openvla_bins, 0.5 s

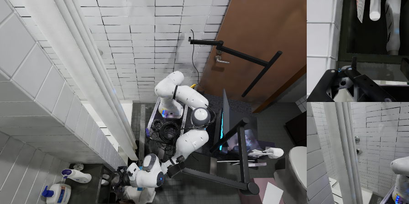R -258 486 913, -86 24 45, -5 84 -54, 68. Camera 1120, 0 -57 -82

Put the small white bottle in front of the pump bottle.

133 150 177 127 131 125 204
